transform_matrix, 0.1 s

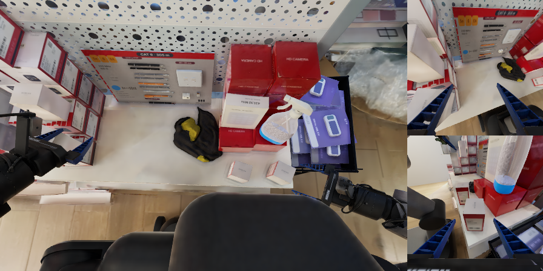R 217 -308 91, 35 86 -37, 93 -38 0, 91. L 297 395 255, 72 -27 -64, -25 -96 12, 99. Camera 145 21 838, 28 1 -96, 4 -100 0
right matrix: 0.139 0.927 0.349 0.217 0.345 -0.376 0.860 -0.308 0.928 0.001 -0.372 0.091; gripper: 0.091
left matrix: 0.650 -0.251 0.718 0.297 -0.076 -0.961 -0.267 0.395 0.756 0.119 -0.643 0.255; gripper: 0.099

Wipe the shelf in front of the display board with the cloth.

right matrix: 0.138 0.927 0.348 0.217 0.344 -0.375 0.861 -0.308 0.929 0.001 -0.371 0.091; gripper: 0.092
left matrix: 0.659 -0.280 0.698 0.311 -0.070 -0.947 -0.313 0.378 0.749 0.157 -0.644 0.240; gripper: 0.101
